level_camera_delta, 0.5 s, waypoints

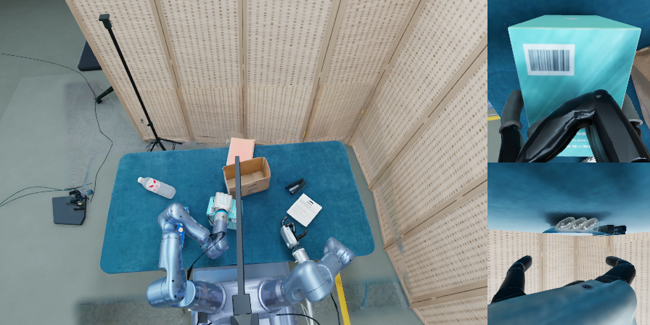R 243 1303 477, 58 31 75, -79 0 61, 99, tips 10 72 135, 5 156 140, -8 83 87, -26 81 81, -40 82 67. L -110 1240 525, 12 99 -2, 16 0 99, 98, tips 20 73 130, 31 161 133, 33 87 88, 41 86 64, 54 83 52. Camera 1383, -1 84 54, 100 1 0

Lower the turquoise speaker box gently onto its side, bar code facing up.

R500500500500500500505t500501500i500499500 L501492499500500500504t500500500
